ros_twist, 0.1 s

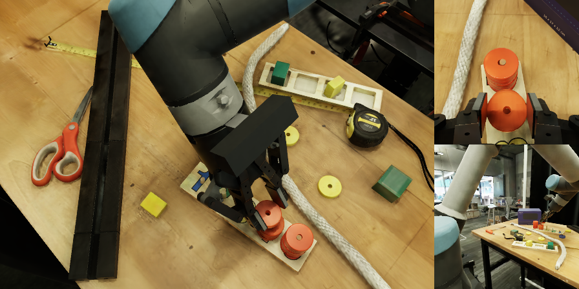R 642 83 84, -4 61 -79, 100 7 0, 33. Camera 780 149 538, -30 -35 -89, -75 67 -1

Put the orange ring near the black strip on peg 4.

twist: {linear: {x: 0.004, y: 0.005, z: -0.002}, angular: {x: 0.00, y: 0.00, z: 0.00}}
gripper: {position: 0.020}
